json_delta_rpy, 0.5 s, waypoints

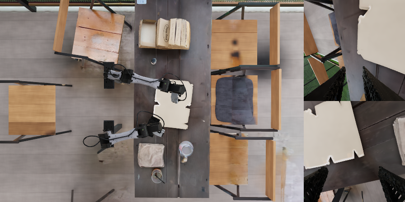R 359 -144 177, 31 6 -95, -38 -91 -18, 94. L 556 110 173, 57 -6 -82, -81 10 -57, 34. Camera 352 33 2029, -1 0 -100, 100 1 -1

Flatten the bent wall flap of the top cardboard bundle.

{"right": {"position": {"x": 0.2, "y": 0.0, "z": 0.0}}, "left": {"position": {"x": 0.3, "y": -0.1, "z": -6.0}, "rotation": {"roll": 0.2, "pitch": 0.6, "yaw": 0.0}, "grip": 0.38}}
